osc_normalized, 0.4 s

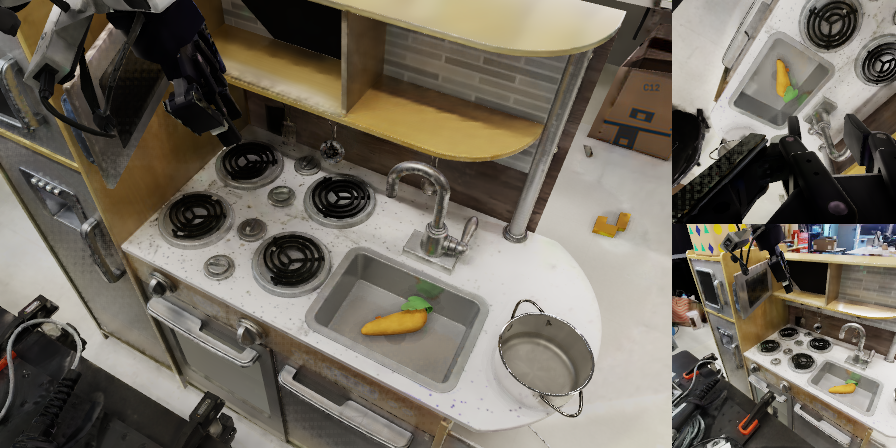R 569 -10 442, 21 -26 -94, 80 60 1, 38. Camera 220 -361 832, 56 34 -76, 52 -85 0

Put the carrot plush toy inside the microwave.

[0.105, -0.163, -0.223, -0.017, -0.005, 0.011, 0.14]
